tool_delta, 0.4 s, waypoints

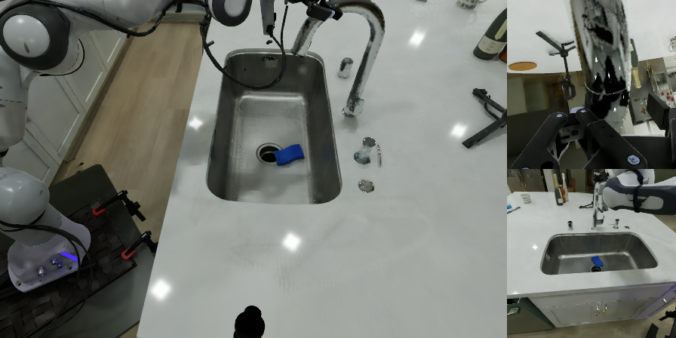R 213 381 783, 88 45 14, -6 -19 98, 63. Camera 744, 0 81 58, 100 0 0

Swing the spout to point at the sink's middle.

R502513496499499499499
